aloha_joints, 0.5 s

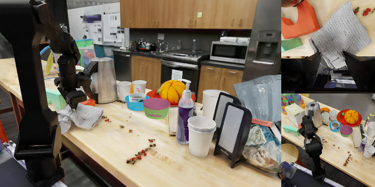R joints 40 94 62 -48 -5 57, 235 213 72, 8 17 -98, -28 -94 -19, 53. Camera -166 -405 357, 78 54 -33, 57 -82 0
[0.690, 1.634, 1.081, -0.844, -0.080, 0.987, 0.62]

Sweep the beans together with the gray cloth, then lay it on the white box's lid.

[0.604, 1.652, 1.105, -0.849, -0.077, 0.998, 0.54]
